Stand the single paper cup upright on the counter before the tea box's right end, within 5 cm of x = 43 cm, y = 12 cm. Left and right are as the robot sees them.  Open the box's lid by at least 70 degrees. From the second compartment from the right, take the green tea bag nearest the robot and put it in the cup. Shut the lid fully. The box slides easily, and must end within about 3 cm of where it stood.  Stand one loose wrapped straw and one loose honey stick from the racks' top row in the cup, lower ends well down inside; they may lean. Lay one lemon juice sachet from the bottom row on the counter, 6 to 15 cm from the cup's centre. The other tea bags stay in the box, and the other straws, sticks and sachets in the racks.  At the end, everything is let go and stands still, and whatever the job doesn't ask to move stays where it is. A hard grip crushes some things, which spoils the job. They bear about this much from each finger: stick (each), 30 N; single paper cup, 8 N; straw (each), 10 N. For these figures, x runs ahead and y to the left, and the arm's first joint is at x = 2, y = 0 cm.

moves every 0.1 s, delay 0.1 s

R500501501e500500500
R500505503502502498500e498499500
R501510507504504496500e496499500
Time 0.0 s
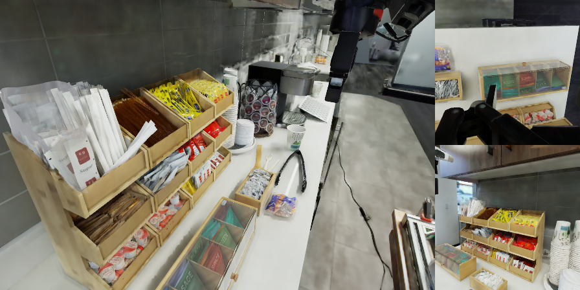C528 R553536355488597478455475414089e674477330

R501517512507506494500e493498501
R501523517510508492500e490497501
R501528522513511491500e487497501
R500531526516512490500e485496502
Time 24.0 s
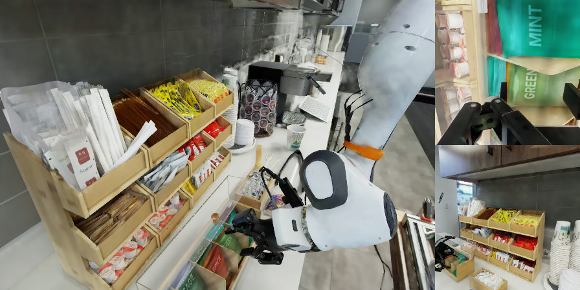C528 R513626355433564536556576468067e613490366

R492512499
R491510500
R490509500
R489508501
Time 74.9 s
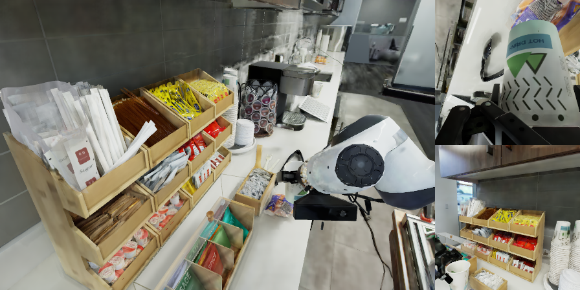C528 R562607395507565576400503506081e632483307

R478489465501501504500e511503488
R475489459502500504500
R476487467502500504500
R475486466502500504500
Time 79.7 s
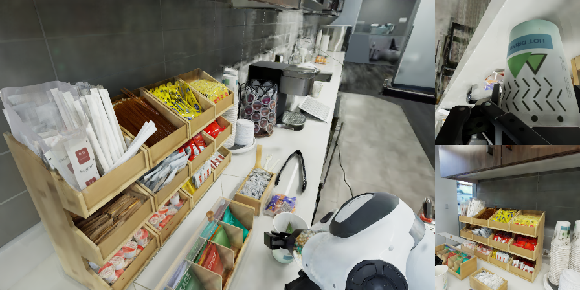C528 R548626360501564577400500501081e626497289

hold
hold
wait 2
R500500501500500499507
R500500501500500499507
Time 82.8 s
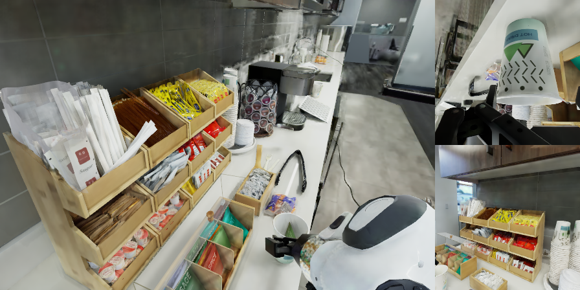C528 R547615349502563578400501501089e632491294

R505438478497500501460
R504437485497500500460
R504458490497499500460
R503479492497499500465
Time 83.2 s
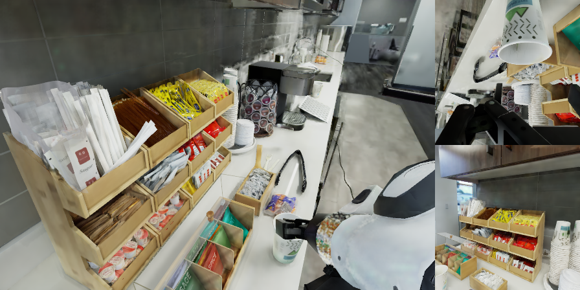C528 R548596343503563578400500503071e642483303

R502494494499498501474
R500497496500498501484
R499497496501498502493
R499497496
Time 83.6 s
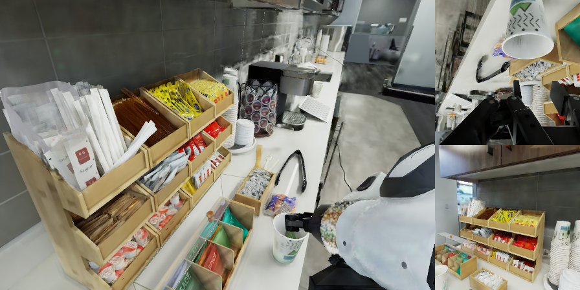C528 R548593343504565576400502503040e644480308

R499498497
R500499498
hold
hold
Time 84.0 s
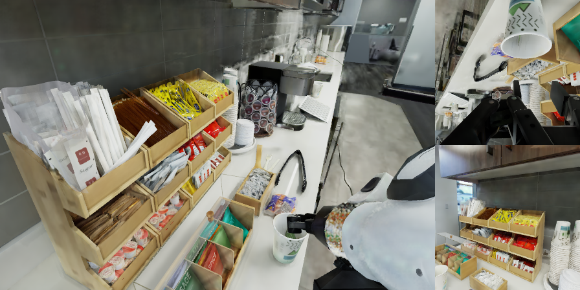C528 R548592341502564576400502501040e645480308

hold
hold
hold
hold
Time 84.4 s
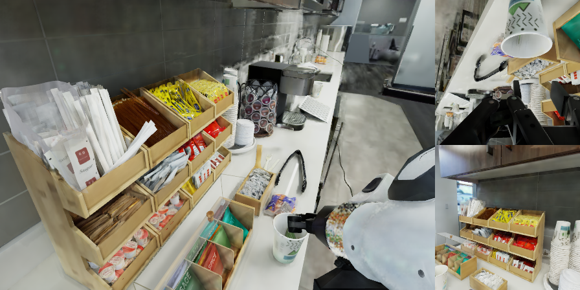C528 R549592342502564577400501502040e645480308

hold
hold
hold
hold
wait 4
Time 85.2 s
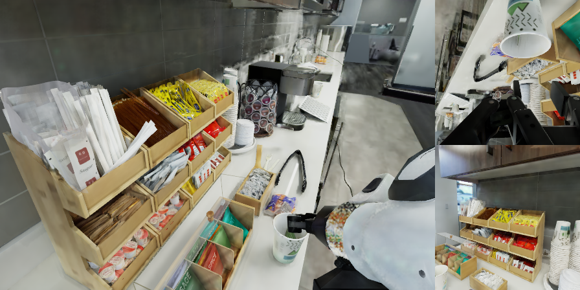C528 R548592342501564577400500502040e645480308

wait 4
R499501500e498500501
R498502499498499498500e497500501
R496504498497498495500e494500501
R494506497495496492500e491500502
R491508496492495489500e487500504
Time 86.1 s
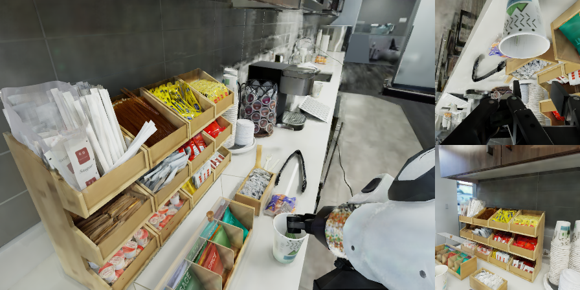C528 R548593342501564576400501500040e645480308

R488509493489494487500e485500505
R484509490487492485500e482500508
R481509489485490484500e480499510
R479509487483489483500e478499513
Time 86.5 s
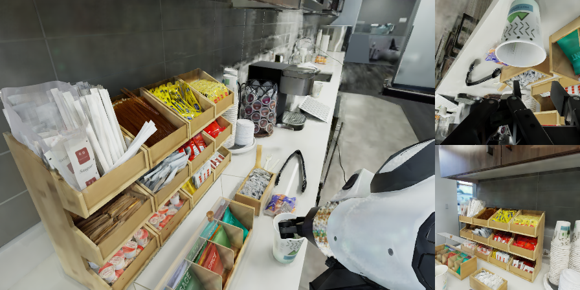C528 R545596341503570572401512492040e642481308

R476509486481487483500e477498517
R474508485479485483500e476497520
R471505485478484485500e477497524
R469502485477483486500e478496526
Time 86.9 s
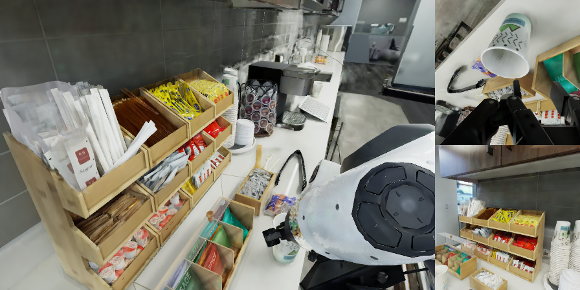C528 R538599339506578562406525476040e636482309

R466499485476481488500e479496528
R464495486476480490500e481496529
R463491487477479492500e483496530
R462487489478478494500e485496530
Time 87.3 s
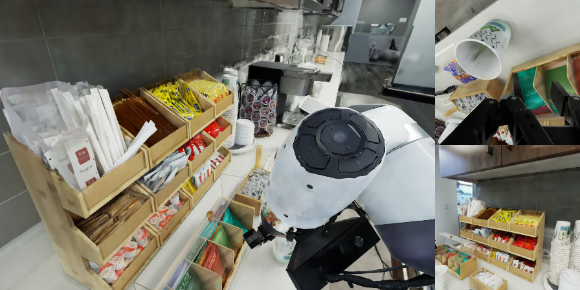C528 R528599338505588547416529454040e630481313

R461483490479478496500e487496530
R461480492480478498500e490496529
R462476495481478500500e492496528
R464474497483479502500e495496526
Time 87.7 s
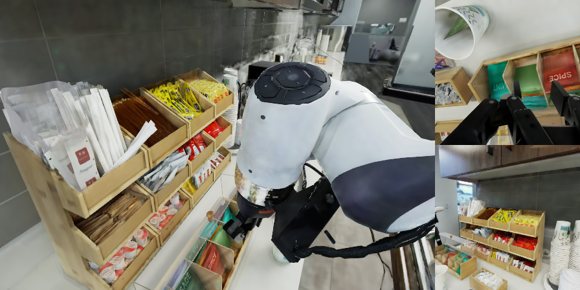C528 R517596338500595531430522433040e625481320

R466473498485480504500e497496524
R469473498487481504500e498496522
R473474499488483504500e499497520
R476475499490485504500e500497517
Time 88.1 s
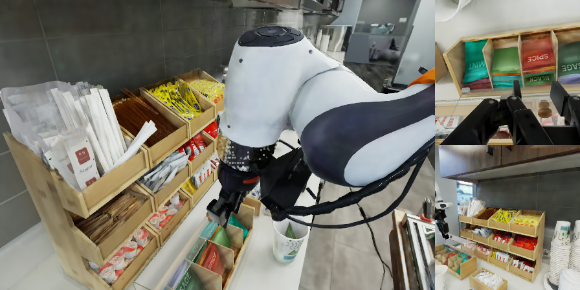C528 R507590340492598519443511418040e623481325

R480477499492488504500e501497515
R485481497493490504500e502498512
R490486495494493503500e502498509
R494490493495495502500e503498507
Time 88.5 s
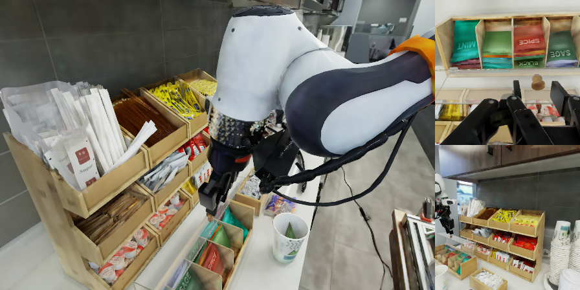C528 R501584342486598512452504412040e623480328

R497493492496496501500
R498494492497497500500
R499494493497498500500
R499494493497498500500
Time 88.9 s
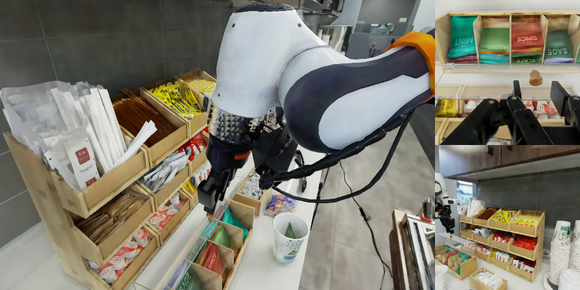C528 R500584342485598511454503411040e623480329

R500494495497499500500
R501496497
R502497498
R502499499
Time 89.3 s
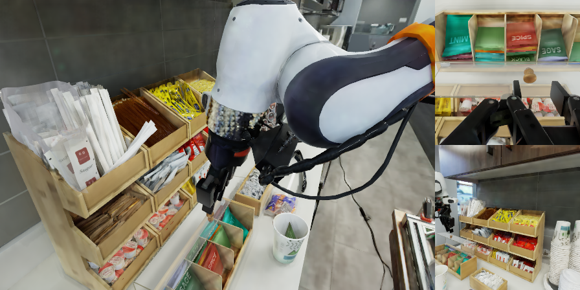C528 R499582340484598509455500411040e623480330

R503501499
R503502500
R502501500
hold
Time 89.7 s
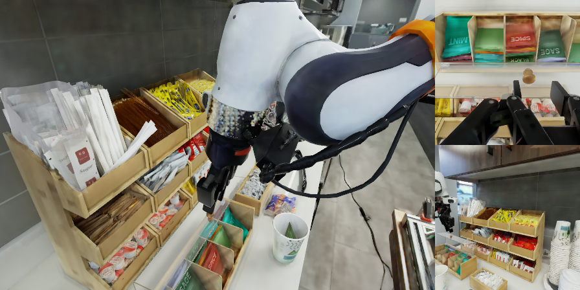C528 R500582340484598508455500410040e623480330

hold
hold
hold
R497507501499500496494
R495513502497499494494
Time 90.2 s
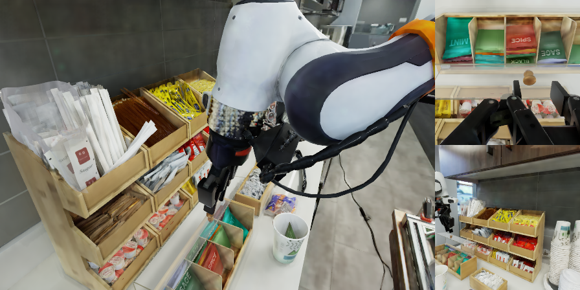C528 R500582340485599507455500411039e623480330

R492516505497499492500
R491515507500499494500
R490515507501500495500
R490515505501500495500
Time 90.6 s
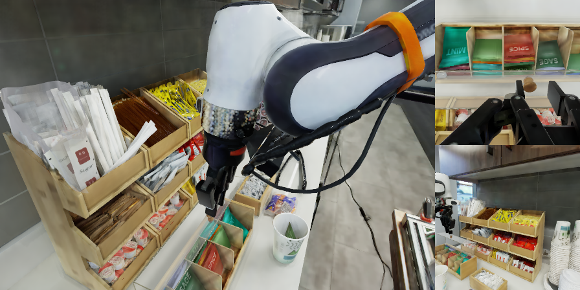C528 R500585340492600502456498410034e619482328

R490514505501500495500
R490514506501499495500
R490514507500499495500
R490514506500500495500
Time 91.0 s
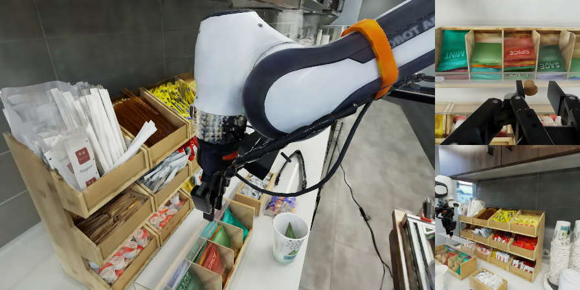C528 R500588340497600500457499410034e615485325

R491511506501500497500
R492509506
R494506505
R495505504
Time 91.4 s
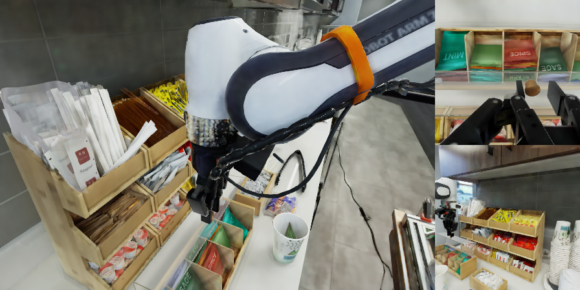C528 R498590341500600499457499410034e612487324

R495504504
R496504504
R496504504
R497503503
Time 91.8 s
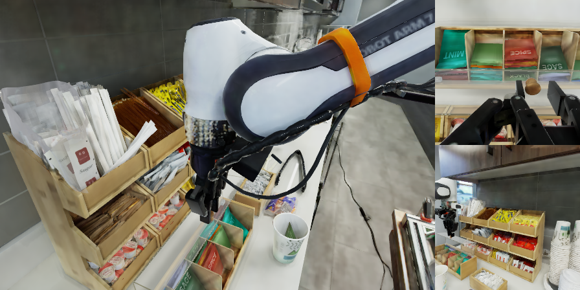C528 R498590341500600500457500410034e611487323

R498502502
hold
hold
hold
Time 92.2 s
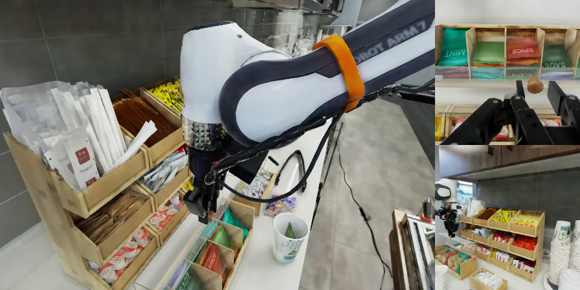C528 R497591342500600501457501410034e610488323

hold
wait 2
R501499499500500500466
R501499499500500500466
R501499499500500500469
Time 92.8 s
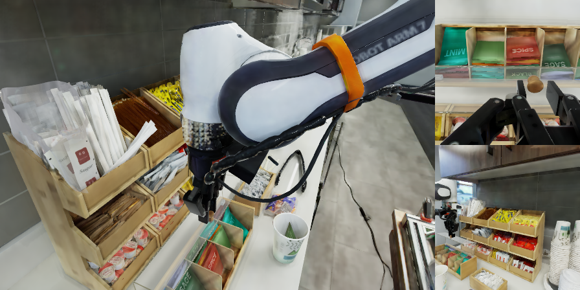C528 R497591342500600501457501410026e610488323

R501499499500500500479
R501499499500500500485
R501499499500500500485
R501499499500500500485
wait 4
R507502496503500506490
R512505494506500512490
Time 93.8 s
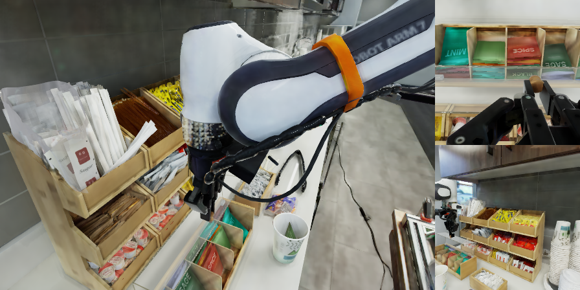C528 R497591342500600501457501410016e611488323

R518508491508500518490
R523511488509500521490
R527515486508500522490
R528518485506500522490
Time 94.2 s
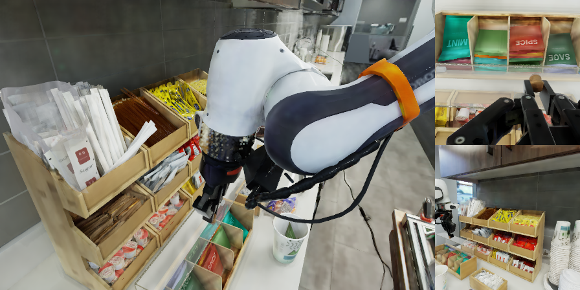C528 R499592341485598512457504410016e618483324

R528520485505500522490
R527522486505499521490
R526523487505499521490
R524525487505499520490
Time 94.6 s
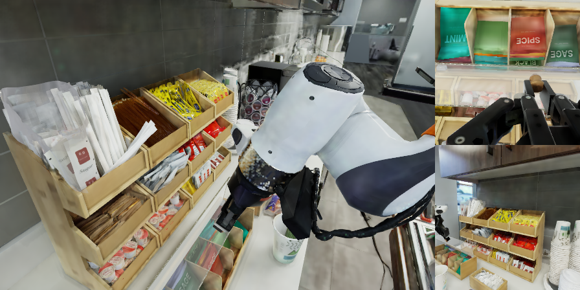C528 R504595338463590522456504410016e627479328

R525532486502500514490
R525538486501500508490
R521542488501501505490
R517545490502501503490
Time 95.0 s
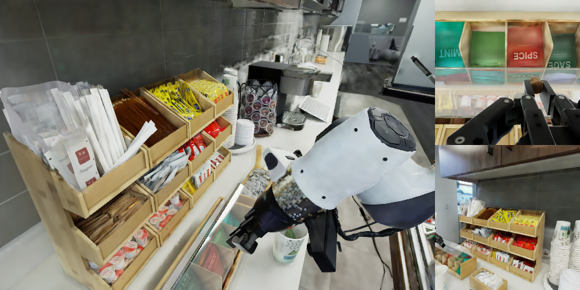C528 R511604335452584524456500410016e628480322

R512549492
R508551495
R504539498
R500536501
